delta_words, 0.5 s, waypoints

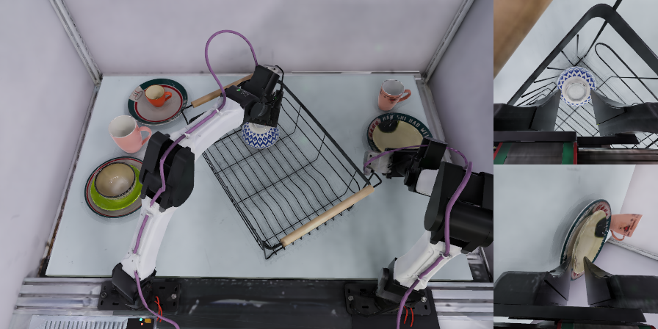R 436 925 574, -11 64 76, 6 -76 65, 23. L 21 856 666, 17 76 63, 97 0 -26, 64. Camera 958, -2 86 51, 100 2 0

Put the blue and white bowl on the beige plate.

R up 3 away 3 tipnear 1 cw 1 open 1 L down 9 tipnear 1 tipleft 1 open 1
